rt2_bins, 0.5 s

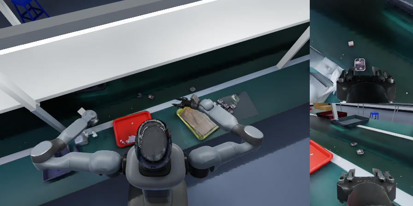R 554 -152 118, 46 67 -57, 82 -57 0, 53. L 417 540 50, 28 36 -89, 79 -62 0, 52. Camera -168 -18 1362, 50 2 -87, 0 -100 -2

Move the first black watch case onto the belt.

0 125 124 130 127 128 126 122 125 136 126 127 127 133 125
